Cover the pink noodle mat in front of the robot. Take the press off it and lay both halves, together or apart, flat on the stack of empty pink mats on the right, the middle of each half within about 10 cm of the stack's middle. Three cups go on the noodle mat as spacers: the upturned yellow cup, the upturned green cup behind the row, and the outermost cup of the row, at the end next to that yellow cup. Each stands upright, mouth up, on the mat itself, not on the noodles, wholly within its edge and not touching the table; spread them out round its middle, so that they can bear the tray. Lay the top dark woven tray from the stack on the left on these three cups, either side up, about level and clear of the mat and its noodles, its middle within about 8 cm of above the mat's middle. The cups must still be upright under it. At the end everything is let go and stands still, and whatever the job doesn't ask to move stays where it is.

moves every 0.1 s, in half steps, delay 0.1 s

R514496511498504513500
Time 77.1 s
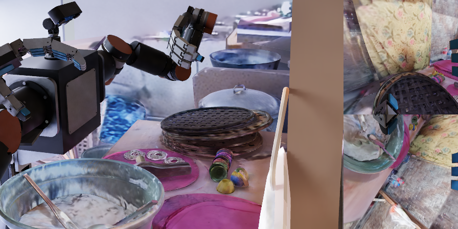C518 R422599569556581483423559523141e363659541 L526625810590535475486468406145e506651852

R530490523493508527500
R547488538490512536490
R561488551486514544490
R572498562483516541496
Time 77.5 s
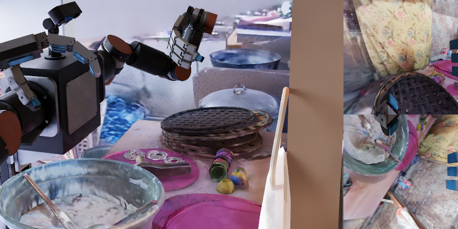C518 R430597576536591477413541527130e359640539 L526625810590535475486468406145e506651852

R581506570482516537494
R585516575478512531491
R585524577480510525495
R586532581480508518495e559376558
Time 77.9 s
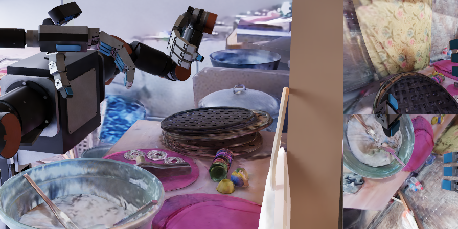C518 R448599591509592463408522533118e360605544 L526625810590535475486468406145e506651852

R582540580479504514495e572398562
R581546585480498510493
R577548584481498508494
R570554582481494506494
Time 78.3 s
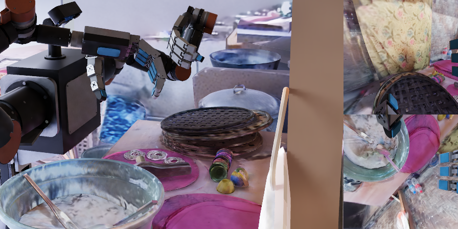C518 R464605607500588452407518533108e371585556 L526625810590535475486468406145e506651852

R568558582482490501495e574454574
R562562584483488499494e578466573
R559566587483486499495
R553570587485482498493
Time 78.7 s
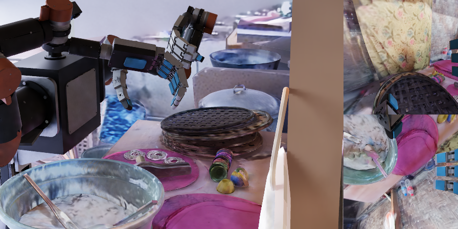C518 R481619628504581441405521524095e388573575 L526625810590535475486468406145e506651852

R548572586484478496494
R544574585486472496495
R535578585487468498495e591540525
R526578582489462499500e590558503
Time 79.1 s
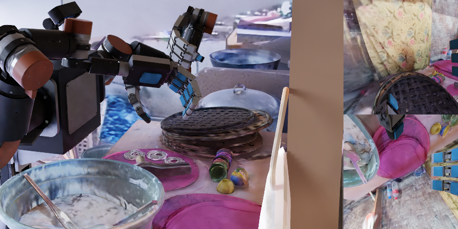C518 R492635647518574435404526503083e404573588 L526625810590535475486468406145e506651852

R520582582492454502500
R508578571493452506500
R498574563494452508500
R491570555496452509500e536548481
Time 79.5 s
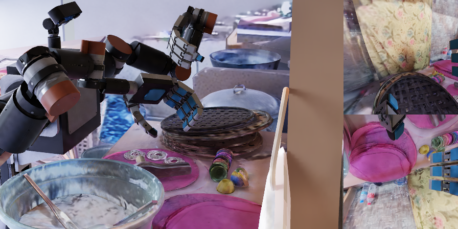C518 R495651664539570440408524468081e419585587 L526625810590535475486468406145e506651852

R484566551497450511500e527534492
R480560545498454513500
R476558545498456513500
R473558541498456515500
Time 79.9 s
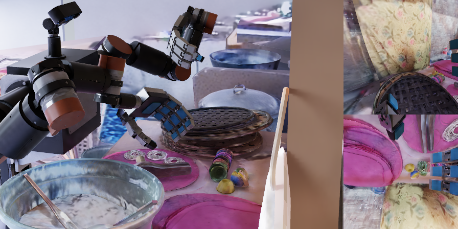C518 R491665676553573457426516435081e426592587 L526625810590535475486468406145e506651852

R467558543499454517500e529518542
R469552538498460515500e530522545
R470548532498464513500
R480530523498476509500
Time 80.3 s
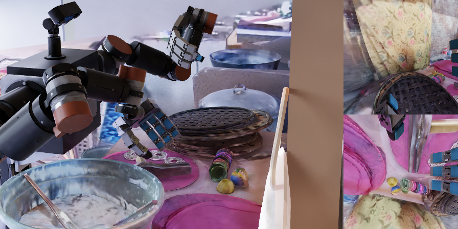C518 R485675684555579472447508416081e431596594 L526625810590535475486468406145e506651852

R491518511499488504500
R495508506
hold
hold
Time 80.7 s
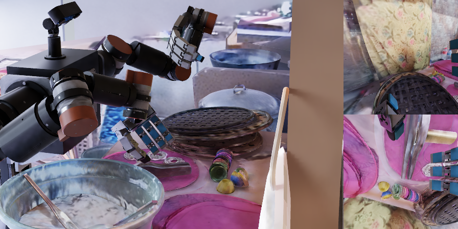C518 R482680687555581479458505410081e434600598 L526625810590535475486468406145e506651852

hold
R502518499
R504536499501496502500
R502548499
R504554501500496500500
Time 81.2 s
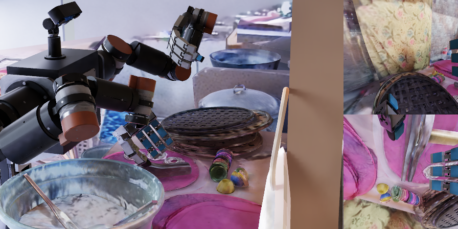C518 R482684687555581480459505409081e436603598 L526625810590535475486468406145e506651852

R502546501
R498536501e508514514
R497526505501500502482e506504519
R498518507499500502482
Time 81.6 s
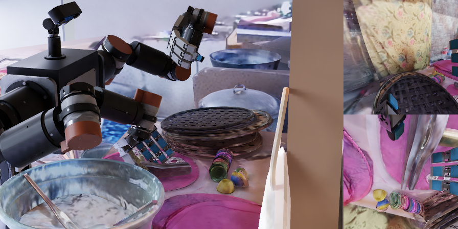C518 R483694687556581481461506408071e439609600 L526625810590535475486468406145e506651852

R498508507500500500478
R498502507500500500476
R499500504500500500490
R499500502500500500486
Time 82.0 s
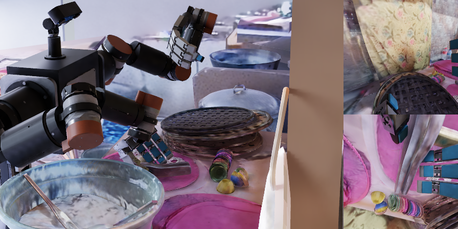C518 R483696689555581481461505408034e440610602 L526625810590535475486468406145e506651852

R500498500
R500494500
R500482500e493478510
R500472500e491470511
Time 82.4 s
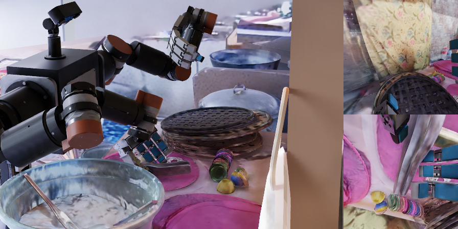C518 R482695689555581481460505408026e439608602 L526625810590535475486468406145e506651852

R502454499
R500436500
R502436499
R502442501
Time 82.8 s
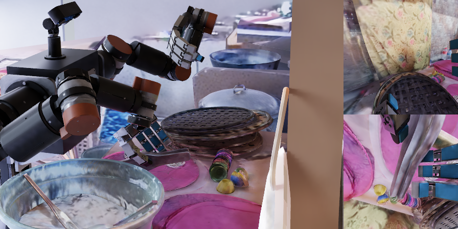C518 R482686689555581480460505408026e437601603 L526625810590535475486468406145e506651852

R501468502
R502492499
R500500500
hold
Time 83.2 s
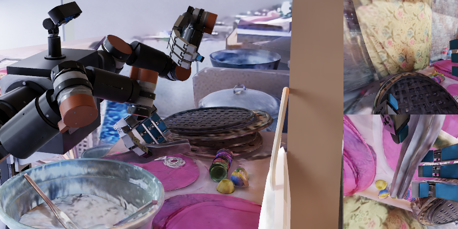C518 R482678689555581481460505408026e434597603 L526625810590535475486468406145e506651853

R515502475501506502500 L511506503504500486495
R531504449502514506500 L522512504509498472494
R543506427504522507500 L529518506515496464500e482518537
R551506412504526507500 L536522508517498458500e474524547
R552506408505528509500 L532526511519498457491
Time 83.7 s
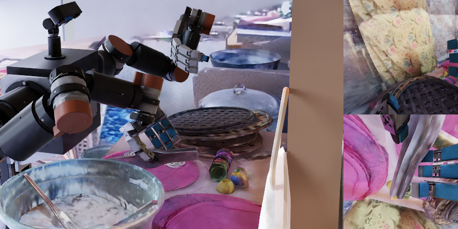C518 R490679676549584476449505414026e434598596 L531627810596514477481479404138e504654857

R552506406505530509500 L531524512521500456491
R551506404504530507500 L529520512523502456500e474522539
R551506404504528507500 L524518512523504456500e467522549
R551506404504530507500 L521524515524506460492
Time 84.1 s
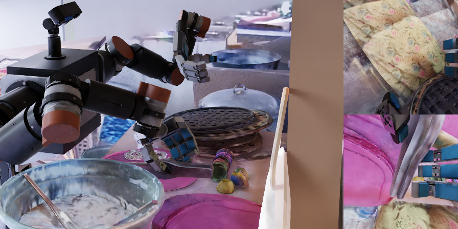C518 R501681655537588469431504428026e432600586 L538631813595482476476503403127e499659863

R549506404504530505500 L517520516526508461492
R547506403506530505500 L513516517527510463496e467508545
R547506403506530505500 L511514516527514463500e462504555
R546506401506532505500 L507516517531514464494
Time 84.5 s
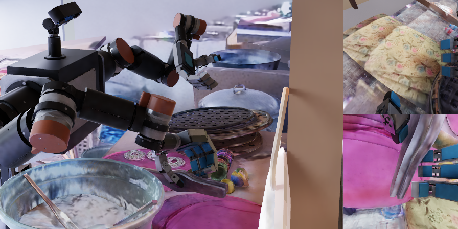C518 R512682634525590465416502446026e430604579 L541635816583459462473530409118e494661871

R544506402505532503500 L505514517532514466500
R540506403503530503500 L504508513532518468496e469482544
R540506403505530503500 L503506512535518469500e465472552
R534516423504524501500 L503508510536520473500
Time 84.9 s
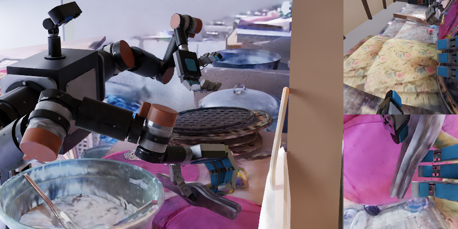C518 R522683612514592463405502468026e429607574 L542637818563450440474559424105e488659879

R524526441502520501500e508518498 L506506505536520473500
R512532469501510502500e509516502 L508504500536520473494
R503536489 L509500495536522473494e475448536
R499528498500502500509 L512500492536522473495e473440537
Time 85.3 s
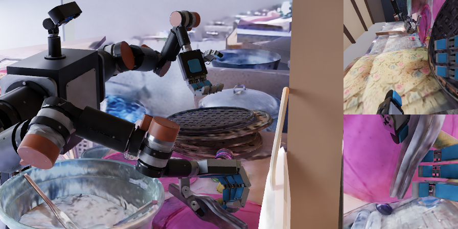C518 R526689602509593463402501479026e430611572 L544637819540459418479583448100e484651886

R498518501500502500509 L513506488536524475500
R498510501502500501530 L515504481534526475494
R499504498502500501530 L519506478533524476500
R500496494500500500532 L519508473532524474500
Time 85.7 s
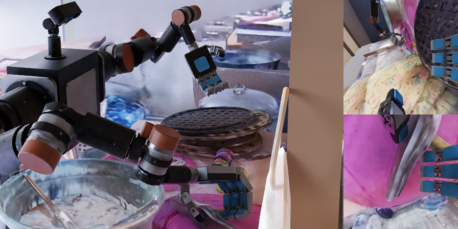C518 R526692601509593464402501480042e431614572 L546637815518474405489595472089e480639891

R498488492500500500523e500484508 L520510469533526471500
R498468494500500500509e497470511 L520512463533526471491
R501450496 L523514458532526474491
R502426499 L522516454530528475496
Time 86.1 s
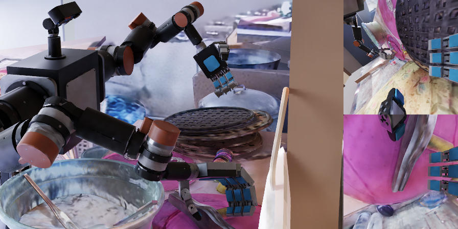C518 R526687600508593464402501480074e430610573 L551639807492501400511599500078e477621892

R500406500 L521518452531528472500e522464475
R502412499 L520518448531528470495e527470471
R502424499 L521518444529530471500
R502454499 L519518444529528471500
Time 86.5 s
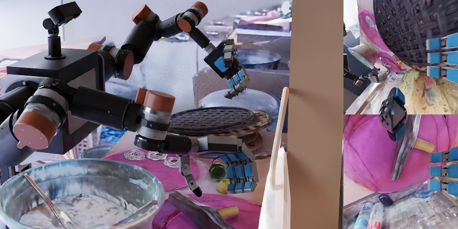C518 R526670600508593464402501480074e428600576 L556642796473528408535592518070e482612886

R502480499 L518518441528528469500
R499494498 L516520439526530469491
L514520440526530469491
L511518438526528469500
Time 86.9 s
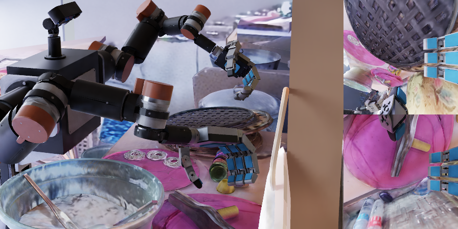C518 R526665600508593464402501479074e427598577 L561646782464554424561575525059e487606877

L509520437526528469500
L506520436526530467495
L504518434526530467495
L499518434526530469500
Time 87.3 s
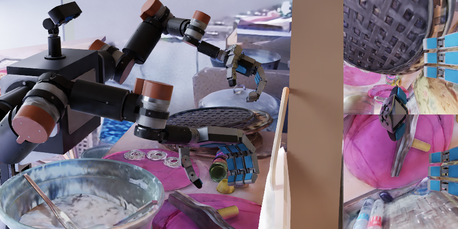C518 R526665600508593464402501479074e427598577 L563649768466577446583551521056e493602867

L499518432526530467500
L496522428525528465500
L490526424526528467500
L486532417526530467500
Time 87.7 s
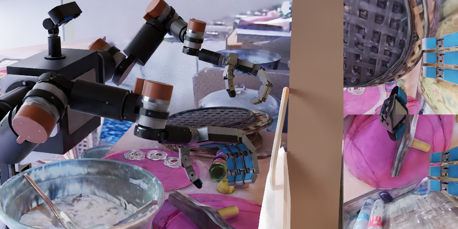C518 R526665600508593464402501479074e427598577 L563653753479593470597524508054e499600854

L485538413523528466500e522494412
L478546404523524464500e522498396
L473552402524520462500
L461558401518518463500
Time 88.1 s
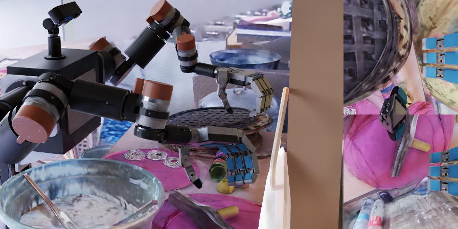C518 R526665600508593464402501479074e427598577 L560660736500599487600500493054e504600838

L455560403513514465500
L443564404507508467500e488526351
L433564407504504470500e472532341
L432564416503502474500
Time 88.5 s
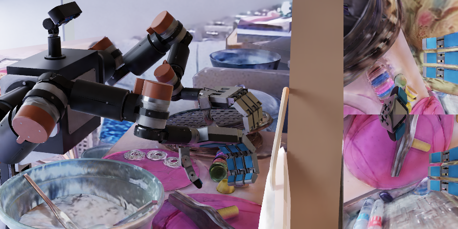C518 R526665600508593464402501479074e427598577 L549673712529596496594470483055e505610807

L426566419495500485500
L435560434491500492500
L447552447491498498500
L471528473
